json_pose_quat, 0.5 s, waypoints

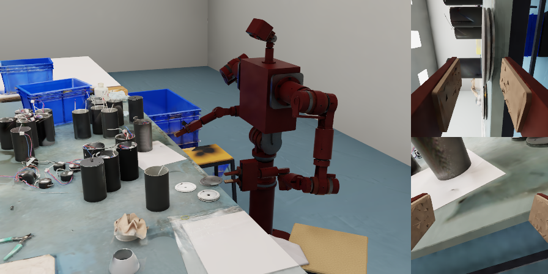R 337 -419 41, 93 0 -38, -13 -94 -31, 74. L 267 152 15, 100 -7 -1, -1 0 -100, 29. Camera 948 1740 843, -32 -88 -34, -94 34 0
{"right": {"position": [0.337, -0.419, 0.041], "rotation": [0.094, -0.818, 0.141, -0.550], "gripper": 0.074}, "left": {"position": [0.267, 0.152, 0.015], "rotation": [0.480, -0.483, 0.520, -0.515], "gripper": 0.029}}

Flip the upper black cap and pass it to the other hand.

{"right": {"rotation": [0.093, -0.818, 0.141, -0.549]}, "left": {"position": [0.267, 0.151, 0.012], "rotation": [0.481, -0.482, 0.520, -0.516], "gripper": 0.028}}
